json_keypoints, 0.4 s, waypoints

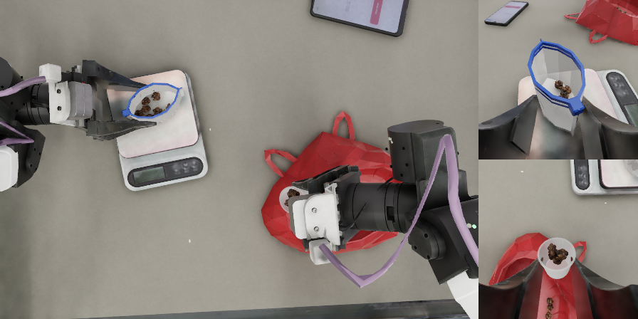R 263 -137 118, -3 77 -64, 98 15 13, 34. L 396 86 57, 6 -100 -3, -100 -6 0, 49. Camera 302 0 706, 2 -9 -100, 2 -100 9
{"right": {"points": [267.1, -229.0, 194.9, 236.6, -140.9, 114.7, 290.1, -132.9, 121.6]}, "left": {"points": [389.8, 206.2, 60.8, 362.0, 84.5, 57.2, 431.0, 88.4, 57.0]}}

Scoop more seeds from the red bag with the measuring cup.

{"right": {"points": [304.6, -181.6, 207.0, 291.9, -85.6, 132.7, 334.7, -81.8, 143.5]}, "left": {"points": [389.8, 206.2, 61.0, 364.4, 84.7, 57.4, 428.8, 88.3, 57.2]}}
